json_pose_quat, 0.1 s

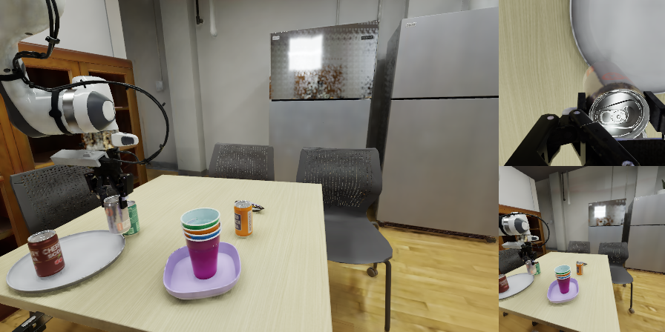R 540 216 136, 1 0 -100, -1 100 0, 58. Camera 1 -323 420, 94 23 -26, 23 -97 -3
{"arm": {"position": [0.540, 0.216, 0.136], "rotation": [0.007, -0.004, 1.000, 0.001], "gripper": 0.058}}

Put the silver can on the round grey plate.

{"arm": {"position": [0.507, 0.277, 0.142], "rotation": [0.001, 0.000, 1.000, -0.002], "gripper": 0.019}}
